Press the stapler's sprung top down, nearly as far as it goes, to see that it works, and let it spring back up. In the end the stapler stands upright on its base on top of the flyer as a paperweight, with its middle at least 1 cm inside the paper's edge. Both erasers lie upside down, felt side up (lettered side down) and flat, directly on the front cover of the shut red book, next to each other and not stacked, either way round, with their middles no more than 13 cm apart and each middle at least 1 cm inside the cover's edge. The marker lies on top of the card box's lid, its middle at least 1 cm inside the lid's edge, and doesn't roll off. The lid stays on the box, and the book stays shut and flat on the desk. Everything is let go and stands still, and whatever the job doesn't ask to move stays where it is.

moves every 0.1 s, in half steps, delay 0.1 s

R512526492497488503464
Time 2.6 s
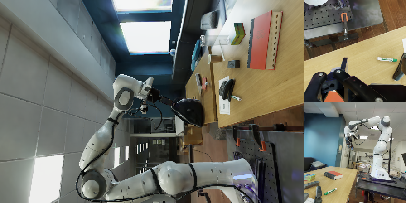C683 R713525166533590529586485451088e712430259

R524552482495474506464
R527562479493470506467
R531576476492464509477
R530582474490460509487
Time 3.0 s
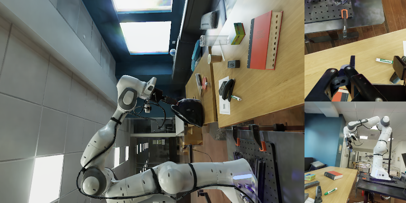C683 R716530164529591530590485459060e712430256

R522572477492464509500
R526574476490462509500
R527576471488460508500
R522568475490464507500
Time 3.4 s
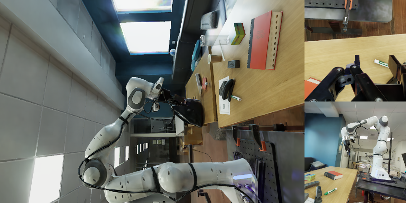C683 R721541161521593530596486476051e712430250

R526572474490462507500
R527576471488460508500
R524568474489464505500
R528574473489462505500
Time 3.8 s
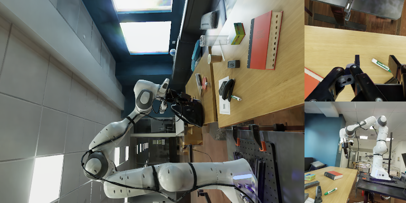C683 R726552157513595528599488495051e713430243

R527578471489460505500
R523568472489464505500
R528574473488464503500
R531576470486460502500
